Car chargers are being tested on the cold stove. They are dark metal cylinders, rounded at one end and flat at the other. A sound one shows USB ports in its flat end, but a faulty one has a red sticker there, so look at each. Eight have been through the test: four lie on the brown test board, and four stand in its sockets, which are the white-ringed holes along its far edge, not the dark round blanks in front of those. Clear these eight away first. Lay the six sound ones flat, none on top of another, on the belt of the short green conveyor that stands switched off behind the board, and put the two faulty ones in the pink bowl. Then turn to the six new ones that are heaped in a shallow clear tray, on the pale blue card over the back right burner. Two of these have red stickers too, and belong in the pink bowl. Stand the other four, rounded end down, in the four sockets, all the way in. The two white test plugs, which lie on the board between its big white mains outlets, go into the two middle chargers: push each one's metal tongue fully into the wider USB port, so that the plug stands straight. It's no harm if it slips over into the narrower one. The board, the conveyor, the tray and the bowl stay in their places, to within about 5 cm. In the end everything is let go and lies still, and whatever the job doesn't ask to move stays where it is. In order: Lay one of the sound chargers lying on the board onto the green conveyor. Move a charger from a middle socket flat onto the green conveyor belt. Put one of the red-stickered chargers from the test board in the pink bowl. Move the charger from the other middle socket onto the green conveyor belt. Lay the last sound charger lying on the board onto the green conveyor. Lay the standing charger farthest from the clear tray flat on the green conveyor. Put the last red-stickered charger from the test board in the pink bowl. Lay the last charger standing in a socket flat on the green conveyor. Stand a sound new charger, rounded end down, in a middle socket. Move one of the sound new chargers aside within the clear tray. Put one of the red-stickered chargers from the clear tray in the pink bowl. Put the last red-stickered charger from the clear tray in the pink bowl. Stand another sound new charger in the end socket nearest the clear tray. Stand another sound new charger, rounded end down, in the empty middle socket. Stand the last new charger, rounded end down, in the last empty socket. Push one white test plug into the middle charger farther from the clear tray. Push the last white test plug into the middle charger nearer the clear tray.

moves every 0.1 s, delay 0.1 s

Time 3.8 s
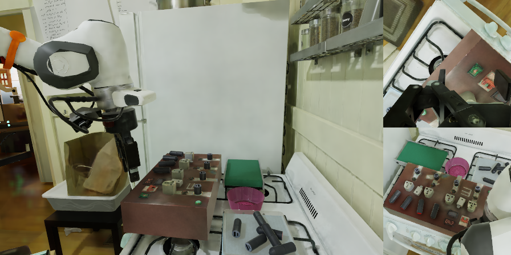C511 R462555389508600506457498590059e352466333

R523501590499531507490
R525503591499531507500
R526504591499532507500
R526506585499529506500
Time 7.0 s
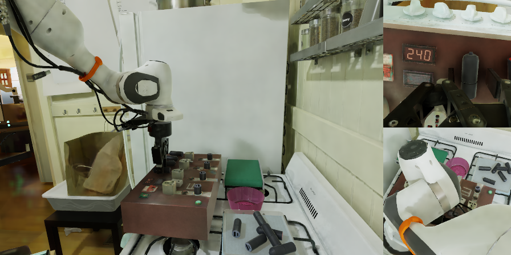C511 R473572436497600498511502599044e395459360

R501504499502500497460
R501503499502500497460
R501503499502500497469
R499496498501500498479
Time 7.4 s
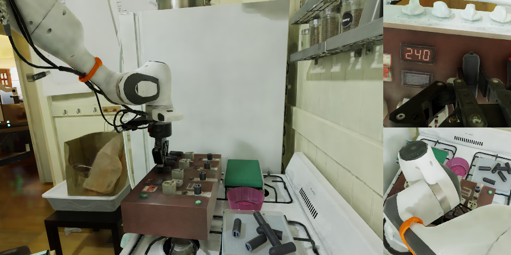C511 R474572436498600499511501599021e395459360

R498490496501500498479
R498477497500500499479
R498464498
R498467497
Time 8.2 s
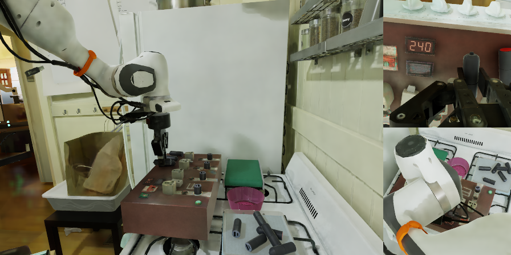C511 R475565436502600500511500599021e391458358

R496492498
R497492499
R498494500
R498496500
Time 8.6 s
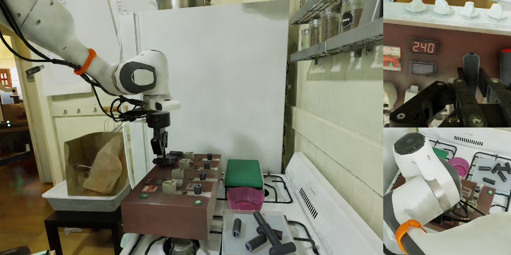C511 R474564435501600499511501599021e390458358

R498498501
R498500501
hold
hold
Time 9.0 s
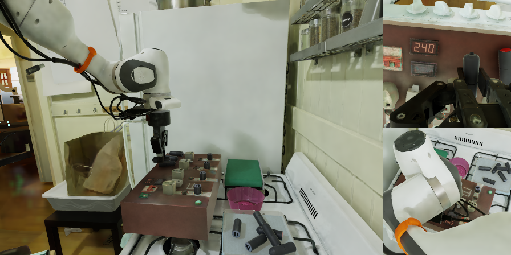C511 R474563435500600499512501599021e390458358

hold
hold
hold
hold
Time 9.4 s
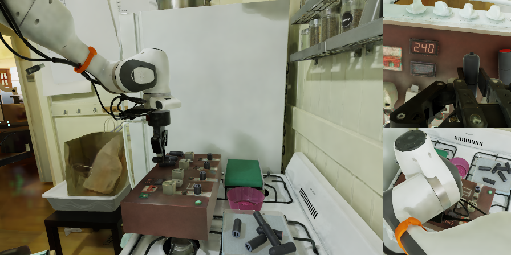C511 R474563435499600500511500599021e390458358

R510492503500494500490
R520482506500487500490
R539479512500479500490
R554481517500473500490
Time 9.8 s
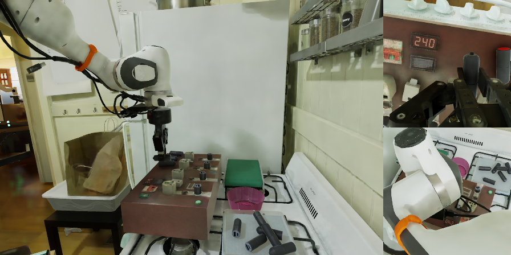C511 R476560436500600500503500600021e391458358

R565491520499468500490
R571500521498466500490
R573508522497465500490
R573511522497464500490
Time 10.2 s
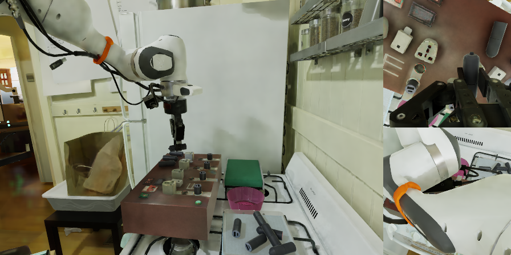C511 R490554440500600502472498596021e401460361

R572513522497464500490
R571514522498464500490
R570517521498464500490
R570520521498464500490
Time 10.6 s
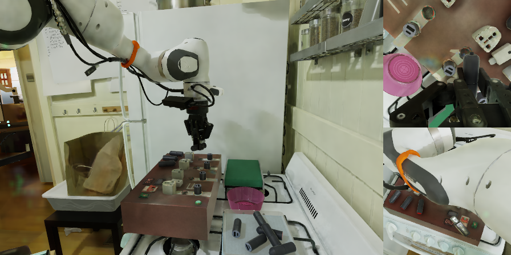C511 R507556445500600502439499579021e417467368

R570525520498464500490
R570530521498464500490
R568539520499465500490
R565547521499467499490
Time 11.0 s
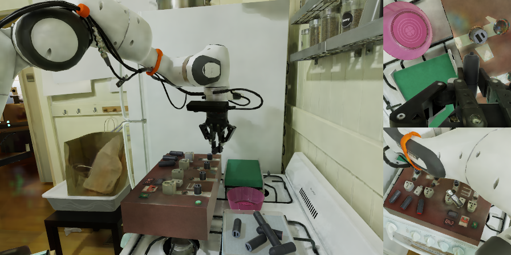C511 R524562449499600500414499551021e432478374

R553557518500472499490
R541564514500477499490
R528555510500485499490
R521542509500492498490
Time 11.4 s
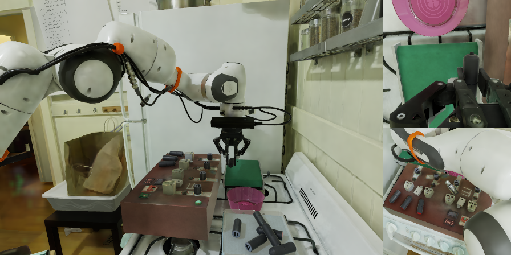C511 R535577452497600499403497524021e443491379

R517524508501497497490
R514511507501499496490
R513505506501500496490
R513504505501500496490
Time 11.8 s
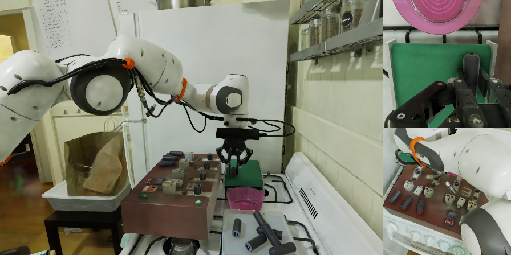C511 R537584453496600499402496520021e447496380

R512506504501500496490
R512507503500500496490
R510507503500500497490
R507506503
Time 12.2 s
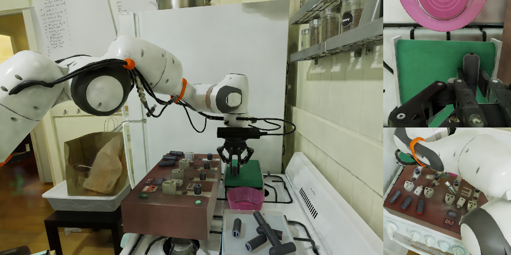C511 R539584453498600499402498519021e447497380

R505504502
R503501501
hold
hold
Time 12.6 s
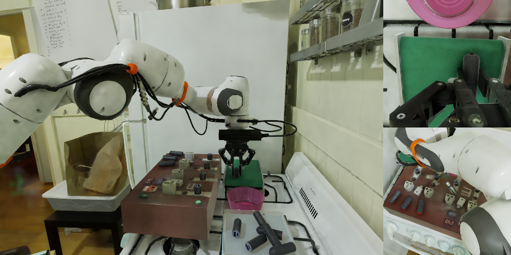C511 R540585454499600499402500518021e448499381

hold
R498500500
R498500499
R498500499
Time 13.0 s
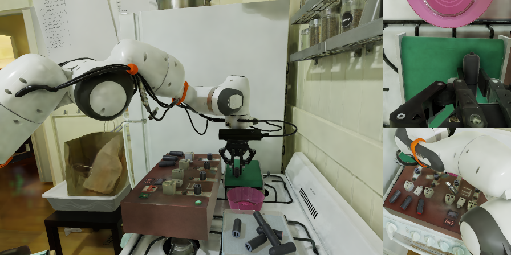C511 R541585454500600500402500519021e448499381

R498500499
R498500499
R498500499
R498500499500500500514
R498500499500500500509
R498500499500500500509
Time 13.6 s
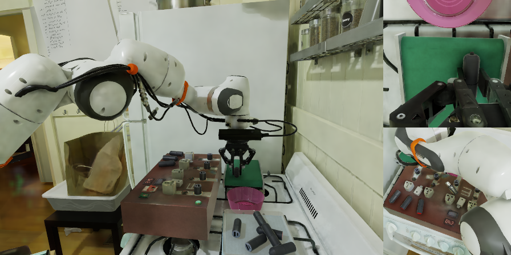C511 R540585454500600500402500520025e448499381

R498499499
R496480497498500500500
R495462495495500501500
R481446480486500503500
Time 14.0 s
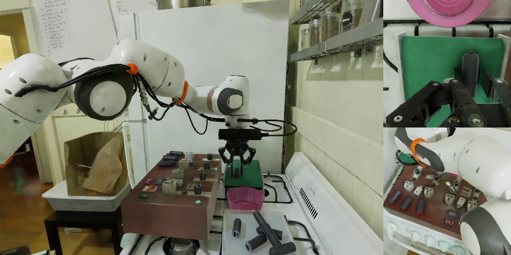C511 R540584454500600499402500519030e447498381

R468436468477500504500
R456441457470500505515
R450449452467500505515
R447461447466501505511
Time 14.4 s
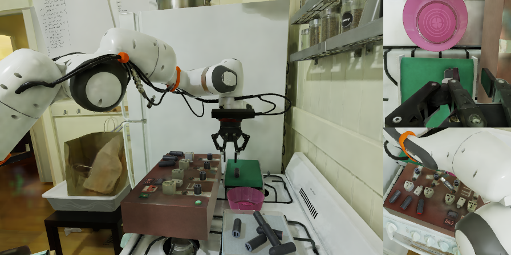C511 R531568445495597478402499519037e443494383

R446469444465501505500
R448483444468501505500
R449493446471500505500
R463497460480500503500
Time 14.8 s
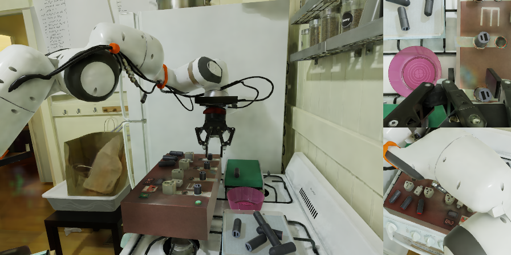C511 R516561432489585448402500520044e438491387

R476496472488500502500
R487493482494500501500
R492491487497500501500
R493490490
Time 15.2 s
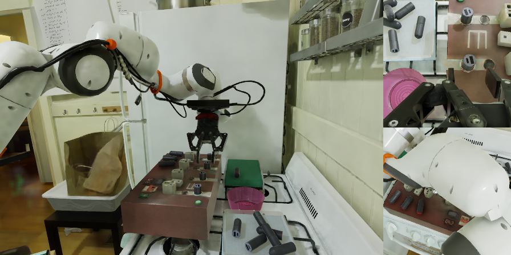C511 R510562426488578438402500519044e435488387

R494491492
R494493494
R495496497
R497499500
